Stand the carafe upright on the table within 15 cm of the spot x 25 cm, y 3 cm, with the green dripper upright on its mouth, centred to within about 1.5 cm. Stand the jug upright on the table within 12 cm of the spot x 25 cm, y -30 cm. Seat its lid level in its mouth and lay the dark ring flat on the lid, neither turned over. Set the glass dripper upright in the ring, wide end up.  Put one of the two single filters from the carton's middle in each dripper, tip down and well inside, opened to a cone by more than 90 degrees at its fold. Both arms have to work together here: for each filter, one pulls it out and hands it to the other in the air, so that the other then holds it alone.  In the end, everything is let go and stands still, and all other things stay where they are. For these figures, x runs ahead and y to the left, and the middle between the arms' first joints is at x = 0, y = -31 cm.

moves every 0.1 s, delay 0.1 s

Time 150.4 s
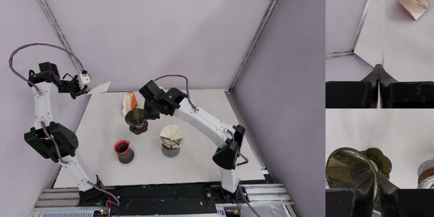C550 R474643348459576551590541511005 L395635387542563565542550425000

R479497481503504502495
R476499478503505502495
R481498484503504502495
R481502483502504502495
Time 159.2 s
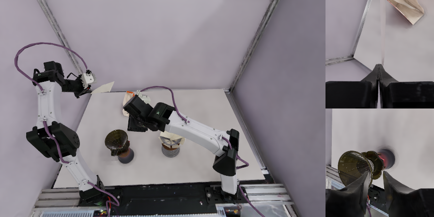C550 R462645336451571550587544522025 L401635388545563563538550423000

R508510513504478497500 L542500503500510500500
R512504517506478499500 L547500502500512500500
R513498520508479501500 L548500501500512500500
R511496518509479502500 L545500500500511500500
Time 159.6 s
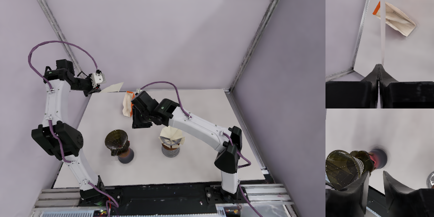C550 R465647341446572543583541537025 L414635390552563558530550419000

R511496517510479502500 L546500498500511500500
R510497516511478502500 L547501497500512500500
R511499516511479502500 L545501496500511500500
R511498516512479502500 L546501494500511500500
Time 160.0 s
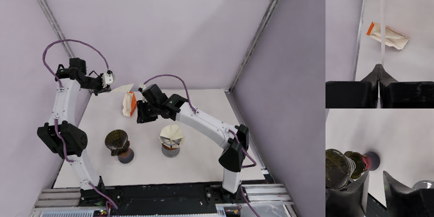C550 R470645347437568539575540552025 L428635390558563551520550416000

R512497515513480503500 L546501492500511500500
R511496514513480503500 L544501492500511500500
R512495513514481504500 L545501490500511500500
R512494514515481504500 L545501489500511500500
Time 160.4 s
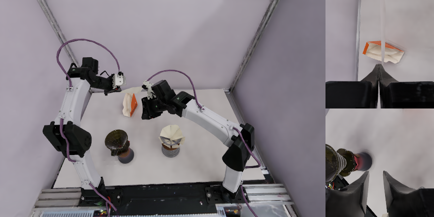C550 R474644353430562535566536566025 L443635388564563544509550414000

R512495512514482504500 L543501488500511500500
R514493514517480504500 L543501486500511500500
R516492515519479505500 L543501485500511500500
R512495510516483504500 L531501489500508499500
